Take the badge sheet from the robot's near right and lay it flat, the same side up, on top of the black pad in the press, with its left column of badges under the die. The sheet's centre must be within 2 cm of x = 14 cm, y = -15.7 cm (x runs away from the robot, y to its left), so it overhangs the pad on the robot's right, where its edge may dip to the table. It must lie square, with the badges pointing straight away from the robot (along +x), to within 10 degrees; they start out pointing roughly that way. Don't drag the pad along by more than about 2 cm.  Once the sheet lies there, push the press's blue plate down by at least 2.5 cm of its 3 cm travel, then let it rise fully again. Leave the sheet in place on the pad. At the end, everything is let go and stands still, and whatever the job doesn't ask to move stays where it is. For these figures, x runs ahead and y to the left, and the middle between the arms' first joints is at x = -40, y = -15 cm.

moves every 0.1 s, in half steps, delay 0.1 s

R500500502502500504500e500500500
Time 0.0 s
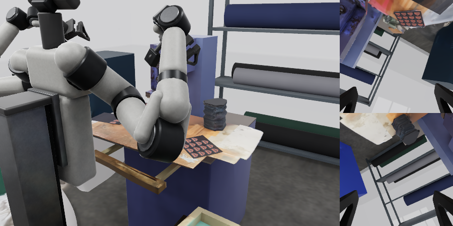C520 R517530477539564567446458573089e499559380 L409528544542561567411541519089e331559488

R498494508506498512500e502500502
R494490518514496526500e504502504
R494480526524494542500e506504506
R496466530530494552500e510506508
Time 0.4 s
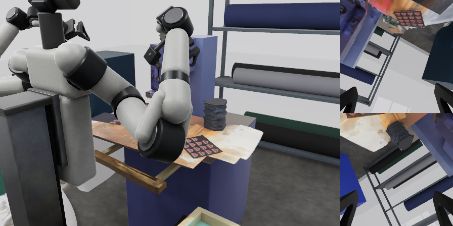C520 R515531480529565571450447569089e499559381 L409528544542561567411541519089e331559488

R504456530535496564500e510508510
R514446532539496572500e512510512
R534440530543500580500e514512514
R556438531543506588500e514512514
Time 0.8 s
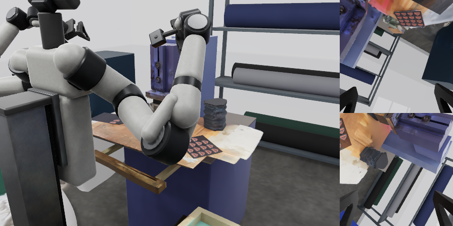C520 R516523487496552585482416551089e501561383 L409528544542561567411541519089e331559488

R580444527541512596500e514512516
R604458525539516600500e516514518
R626484523533522604500e514516520
R640516523525526608500e514516520
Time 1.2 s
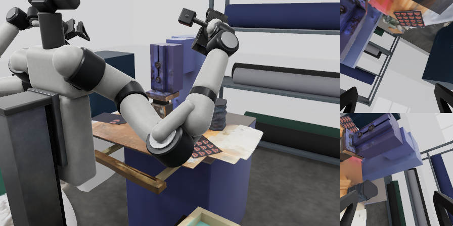C520 R533515493479516596550417525089e504564386 L409528544542561567411541519089e331559488

R642554525515528608500e514516522
R634592529505528606500e514516524
R612626531495526604500e514516524
R584654533485524600500e512514524
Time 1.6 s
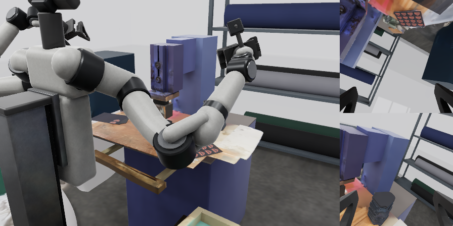C520 R561531500494498600597478505089e507567390 L409528544542561567411541519089e331559488

R550672530477518594500e512514524
R514678528469512588500e510512524
R482674522465506580500e510512524
R454660516463498572500e508510522
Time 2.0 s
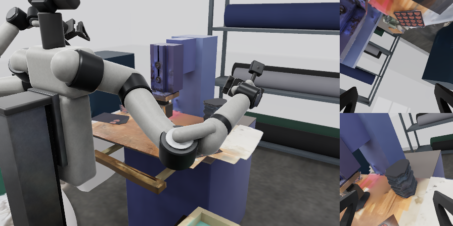C520 R567569506501517599589544491089e508571395 L409528544542561567411541519089e331559488

R434644507463494564500e508508520
R424622501465492554500e506508518
R422598497470488544500e504506516
R428576491474486536500e504504516
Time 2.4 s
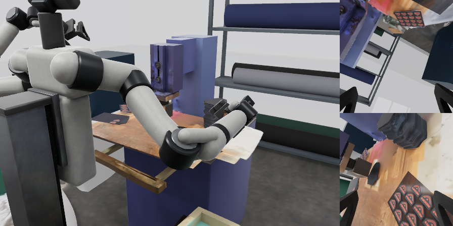C520 R552599508483539591563575479089e509573399 L409528544542561567411541519089e331559488

R440554489480488528500e504502512
R458534492484492520500e504502510
R478520494490496512500e502500506
R496504498e502498504
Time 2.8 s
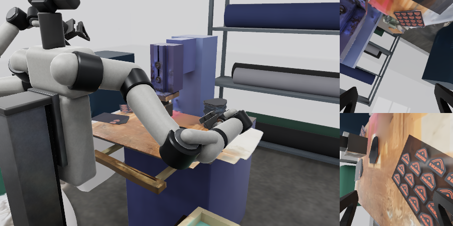C520 R539611506469546583549583473089e510574401 L409528544542561567411541519089e331559488

R504500498
R504500498
R504500498
R504500498
R504500498
hold
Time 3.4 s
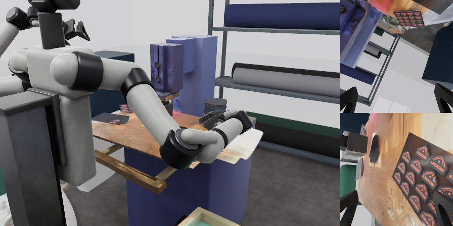C520 R539611506468546583549583473089e510574401 L409528544542561567411541519089e331559488

hold
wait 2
R484512522496502498500
R468526544490504498500
R464520550494504500500
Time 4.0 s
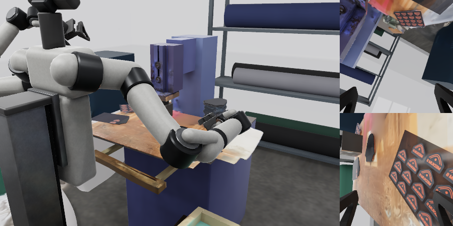C520 R537614507469550581548582468089e510574402 L409528544542561567411541519089e331559488

R468508552496504498500
R467514556494506498500
R465510554496504500500
R482512532e512488512
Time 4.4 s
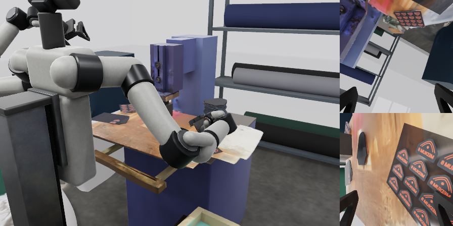C520 R530620517471555578547579461089e510577408 L409528544542561567411541519089e331559488

R502514514e516478500
R510518500
R510520498
R502512498
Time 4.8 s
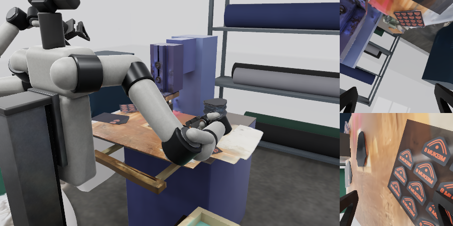C520 R528622520471554579547580462089e511576409 L409528544542561567411541519089e331559488

R500512494e506486490
R494518472e504482470
R484522450
R475526436
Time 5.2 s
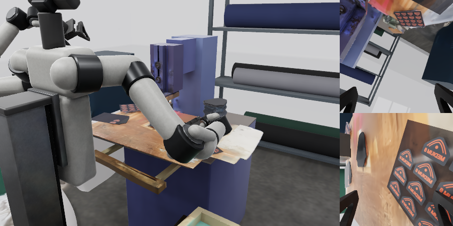C520 R528622518472553580548580463089e512574407 L409528544542561567411541519089e331559488

R469528434
R469528434
R467528432e481482442
R467526432e475488442
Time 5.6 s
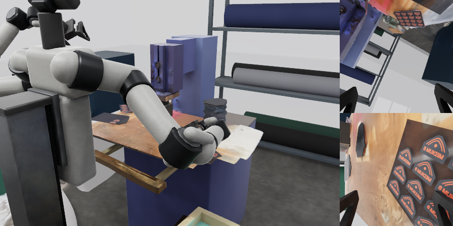C520 R525622508472553580548580464088e509572396 L409528544542561567411541519089e331559488

R465528432494500502500
R465526434496500504500
R459526434494498506500
R461526434494500506500
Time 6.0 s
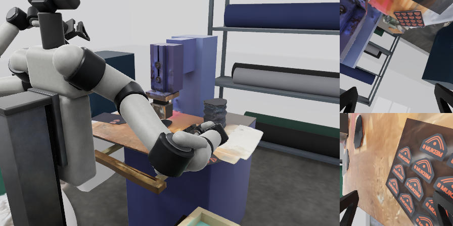C520 R522622498474554580549579463088e503572387 L409528544542561567411541519089e331559488

R463522436496500506500e426540463
R470500456496500506500e438540479
R482476478
R494480468504510508493
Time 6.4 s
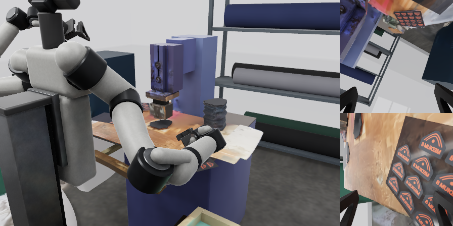C520 R518622489472554579547580462088e492578382 L409528544542561567411541519089e331559488

R506492454512522512493
R499514438514528520488e394552485
R499512438514526522492e394554497
R509506440514530520489
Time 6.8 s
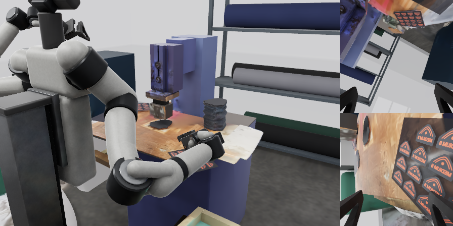C520 R519618481478546586535586463075e480583379 L409528544542561567411541519089e331559488

R515504440514530518493
R507508438514528518491e418528509
R509512436514528518495e418532521
R511510442514526518500
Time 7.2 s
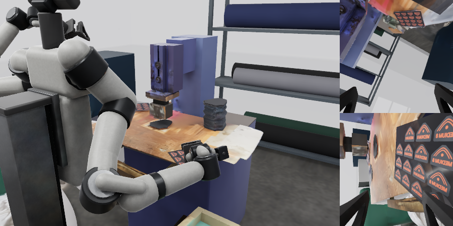C520 R522618471491534593518593468062e465589380 L409528544542561567411541519089e331559488

R510506450512522514500
R504508456508518512500e454520526
R498510472504510508500e464524534
R506506480506510504500
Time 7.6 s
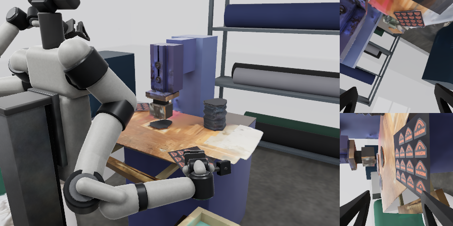C520 R523620462500527596505596473060e455593383 L409528544542561567411541519089e331559488

R512494486506508502500
R510500480504510502500
R504502480504510504500e482508514
R504504478504510504500e482508514
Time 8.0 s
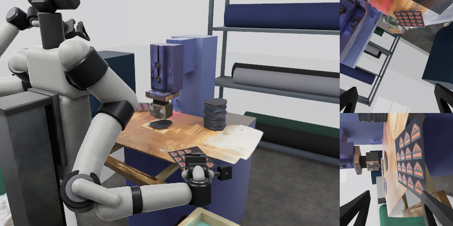C520 R524619460504523597501597477060e452595386 L409528544542561567411541519089e331559488

R506504478504508504500
R508498482504508502500
R504498490
R502500494
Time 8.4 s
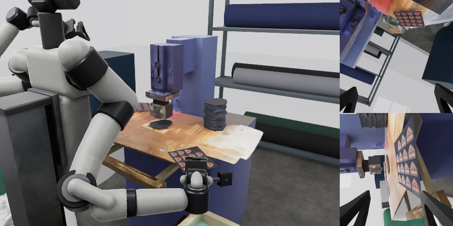C520 R525620457508521597498598479060e450596388 L409528544542561567411541519089e331559488

R500500494
R500500494
R500500494
hold
hold
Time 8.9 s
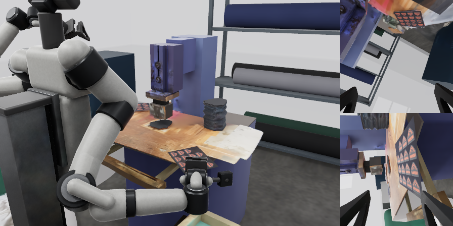C520 R525620457508521597498598480060e449596388 L409528544542561567411541519089e331559488

hold
hold
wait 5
R500528508512498500487
R500556518526498498487
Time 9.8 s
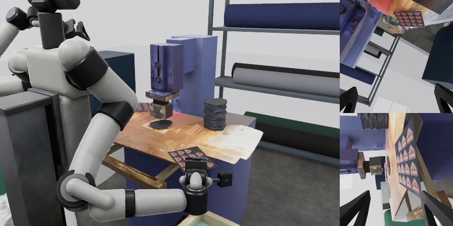C520 R525621456509519598498598481057e449596388 L409528544542561567411541519089e331559488

R508542516520502498494
R504516532516500498492
R502516540516498496492
R500514534510498496495
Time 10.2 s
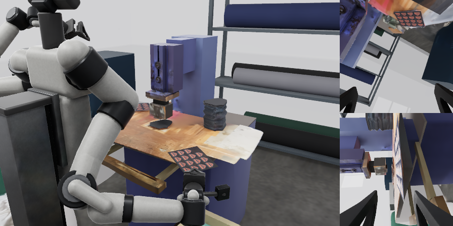C520 R524629458510506599498600494040e449598392 L409528544542561567411541519089e331559488

R502502528
R502496532
R498492538
R502490530
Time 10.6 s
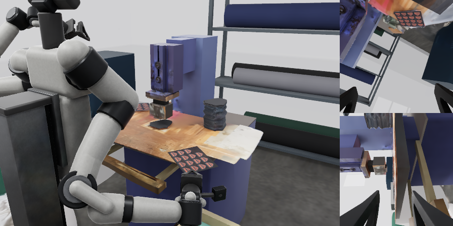C520 R522632462510505599498600495038e448599393 L409528544542561567411541519089e331559488

R504490526502498498491
R504492526502498498491
R502488530
R502488530e500512526
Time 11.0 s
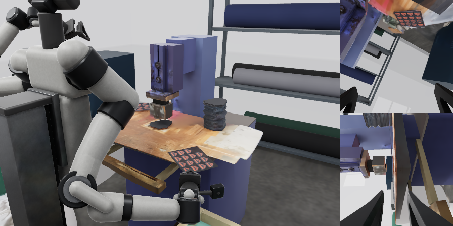C520 R521632465509505599497600495028e447600395 L409528544542561567411541519089e331559488

R502490530e500512526
R502490528
R502492522
R504492518
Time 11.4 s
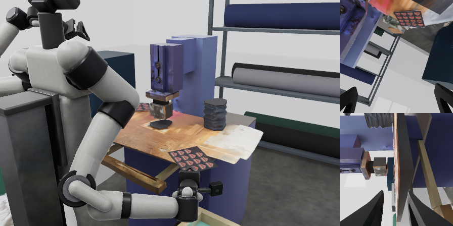C520 R521631468510504599498600496028e446601397 L409528544542561567411541519089e331559488

R504492516
R502494514
R502492514
R504494510
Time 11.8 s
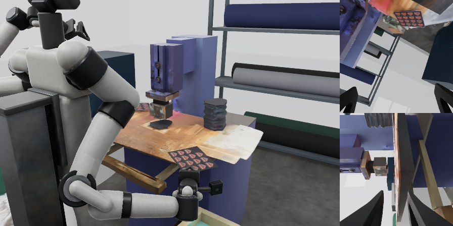C520 R521631469510504599498600496028e446601398 L409528544542561567411541519089e331559488

R502498506
hold
hold
hold
